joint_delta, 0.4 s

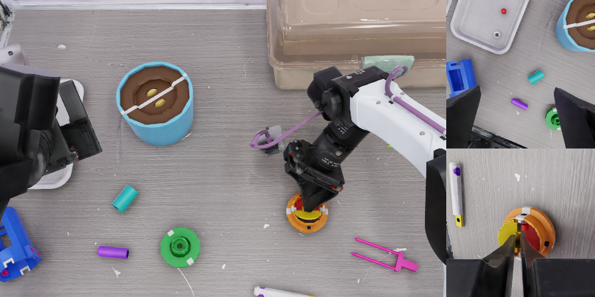R joints 23 121 90 -72 -38 -64, 272 -103 51, -41 51 -76, 88 0 -48, 8. L joints -17 70 79 -64 -27 -32, 281 284 257, 63 28 -73, 40 -92 -1, 90. Camera 0 8 856, 42 4 -90, 2 -100 -4

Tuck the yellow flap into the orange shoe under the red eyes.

R495504495507495499493
